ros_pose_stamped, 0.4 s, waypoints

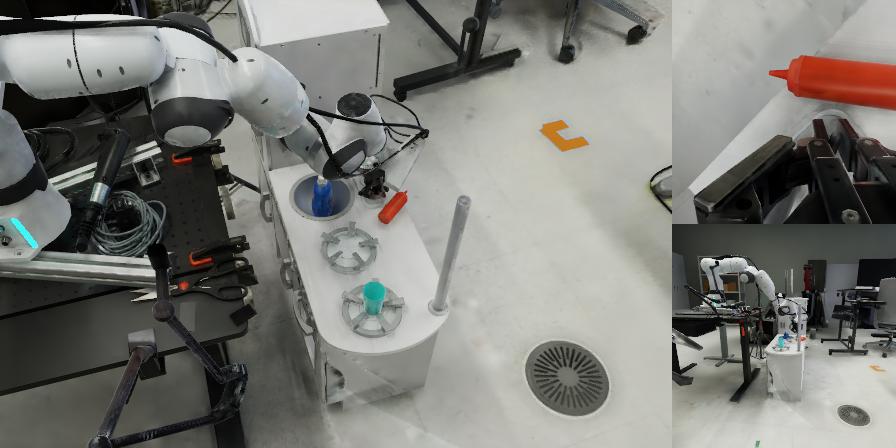R 718 151 53, 27 14 -95, -65 -70 -29, 13. Camera 358 -840 1202, 15 62 -77, 97 -23 1
pose: {position: {x: 0.7185, y: 0.1514, z: 0.0532}, orientation: {x: -0.918, y: 0.367, z: -0.100, w: 0.116}}
gripper: {position: 0.0131}

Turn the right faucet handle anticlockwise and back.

pose: {position: {x: 0.7216, y: 0.1564, z: 0.0569}, orientation: {x: -0.934, y: 0.322, z: -0.104, w: 0.116}}
gripper: {position: 0.0134}
